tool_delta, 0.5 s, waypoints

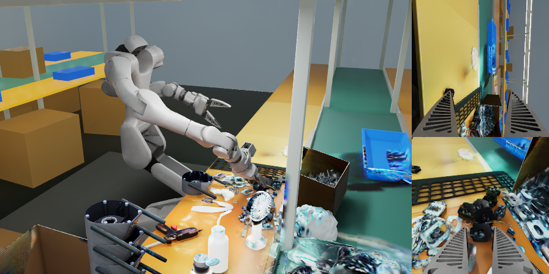R 224 775 1535, 45 73 51, 79 -6 -61, 57. L 100 621 2020, 87 38 -31, 35 -93 -14, 119. Camera 813, 0 34 94, 100 0 0

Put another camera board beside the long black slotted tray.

R499500515500499500482
